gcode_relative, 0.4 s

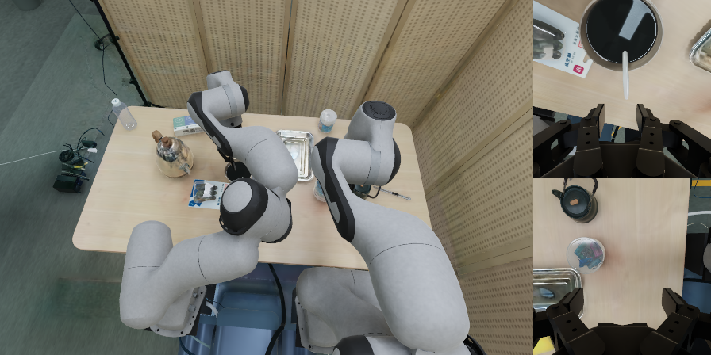R 329 -249 302, 0 -1 -100, -100 0 0, 85. L 435 91 164, -50 -24 -83, 45 -89 -2, 36. Camera -96 -40 1092, 46 3 -89, 10 -99 2

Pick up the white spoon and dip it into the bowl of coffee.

T2 G91 G1 X-0.1 Y-0.1 Z0.2 A0.0 B0.0 C-0.1 S36.1
